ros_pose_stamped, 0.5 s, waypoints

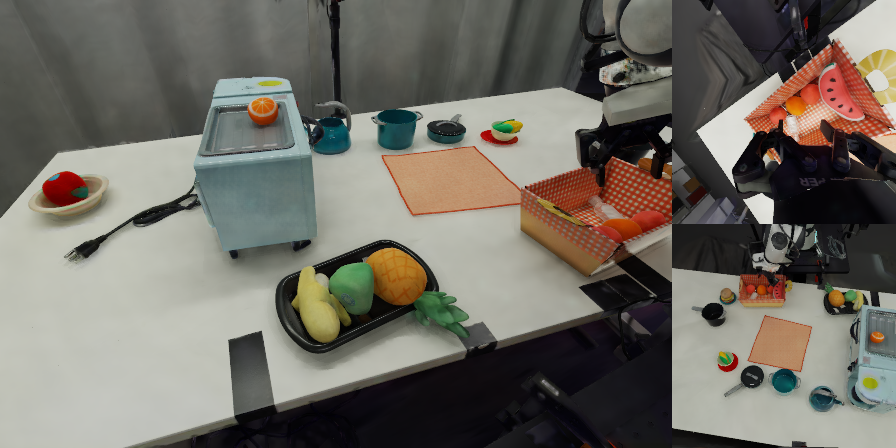R 381 -239 139, -22 -25 -94, 60 73 -34, 69. Camera 139 386 437, 72 -30 -63, -40 -91 -3
pose: {position: {x: 0.3806, y: -0.2385, z: 0.1391}, orientation: {x: -0.333, y: -0.927, z: 0.158, w: 0.063}}
gripper: {position: 0.0693}

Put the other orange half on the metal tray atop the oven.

pose: {position: {x: 0.3581, y: -0.2662, z: 0.0362}, orientation: {x: -0.341, y: -0.924, z: 0.158, w: 0.072}}
gripper: {position: 0.0690}
